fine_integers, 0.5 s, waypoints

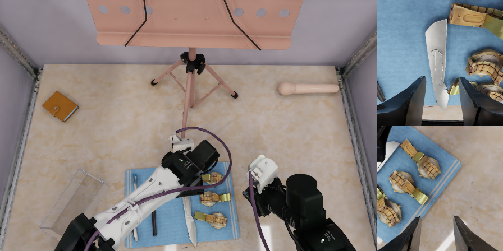R 287 -164 165, 60 54 -59, 67 -74 0, 38. L 299 2 67, 16 1 -99, 13 -99 2, 38. Camera 148 -6 929, 38 0 -92, 0 -100 -1
28701,-16360,16521,-23742,-9096,-12057,3774,29888,219,6661,31186,2132,2576,3758

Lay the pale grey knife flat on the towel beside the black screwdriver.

28697,-16349,16526,-23734,-9098,-12056,3834,29260,762,6237,31434,2129,2410,3820
